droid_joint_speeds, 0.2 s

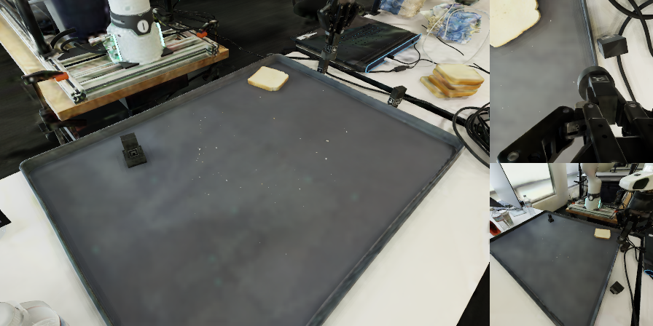R joints 30 18 8 -120 -7 138 55, 461 355 128, 0 -1 -100, 21 98 -1, 19. Camera 893 -380 466, -50 48 -72, 67 74 3

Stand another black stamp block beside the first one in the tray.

[-0.11, -0.20, -0.04, -0.29, 0.05, 0.10, -0.17, 1.00]
